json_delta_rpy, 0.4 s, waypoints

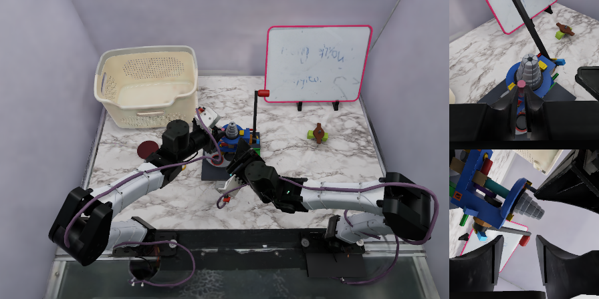R 258 -17 203, 83 45 -34, 7 52 85, 48. L 314 55 205, 66 -72 -19, -73 -68 2, 10. Camera -168 55 940, 49 -1 -87, -1 -100 1

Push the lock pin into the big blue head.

{"right": {"position": {"x": 0.0, "y": 0.0, "z": 0.2}, "grip": 0.53}, "left": {"position": {"x": 1.9, "y": -1.5, "z": 1.0}, "rotation": {"roll": -0.5, "pitch": -0.4, "yaw": 0.4}, "grip": 0.00}}
